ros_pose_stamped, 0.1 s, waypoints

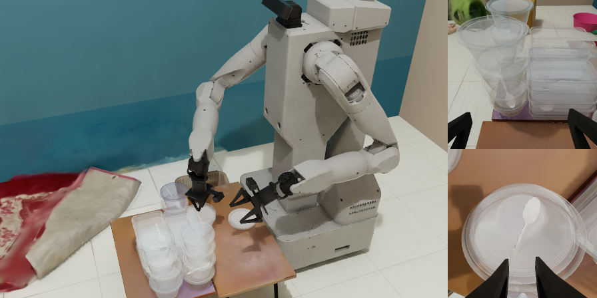R 480 86 119, 0 1 -100, 77 64 1, 25. L 406 319 263, 93 3 -37, 2 -100 -1, 89. Camera 881 1503 1408, -28 -78 -56, -94 34 0
right_pose: {position: {x: 0.4799, y: 0.0857, z: 0.1187}, orientation: {x: -0.423, y: -0.906, z: -0.004, w: 0.001}}
right_gripper: {position: 0.0247}
left_pose: {position: {x: 0.4064, y: 0.3188, z: 0.2627}, orientation: {x: -0.826, y: -0.007, z: -0.563, w: 0.010}}
left_gripper: {position: 0.0890}

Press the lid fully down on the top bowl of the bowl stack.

right_pose: {position: {x: 0.4763, y: 0.0852, z: 0.1123}, orientation: {x: -0.421, y: -0.907, z: -0.004, w: 0.004}}
right_gripper: {position: 0.0252}
left_pose: {position: {x: 0.4065, y: 0.3185, z: 0.2628}, orientation: {x: -0.826, y: -0.007, z: -0.563, w: 0.010}}
